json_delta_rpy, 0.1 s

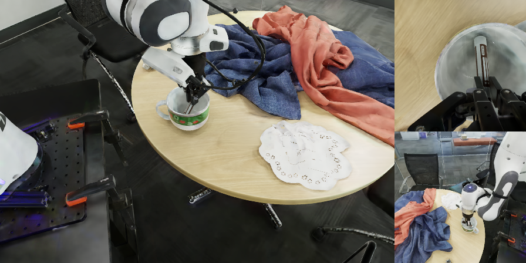R 453 99 80, 0 0 -100, -51 86 0, 15. Camera 322 -432 606, 16 61 -78, 96 -29 -2

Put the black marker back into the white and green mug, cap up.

{"arm": {"grip": 0.00}}
